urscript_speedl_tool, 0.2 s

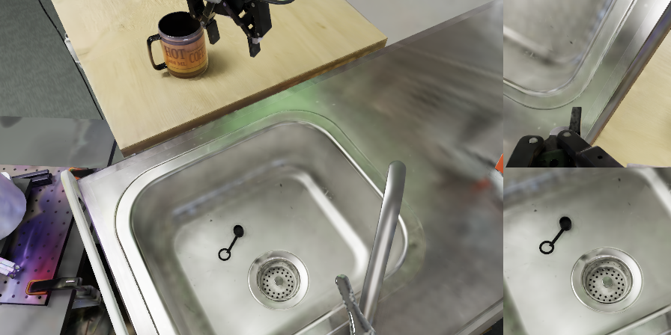R -28 452 527, 14 99 -10, -82 17 55, 80. Camera 610, 0 85 53, 100 0 0

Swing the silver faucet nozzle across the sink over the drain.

speedl(in_tool([0.080, -0.243, 0.010, -0.03, -0.04, -0.36]), a=5)
rq_move(0)
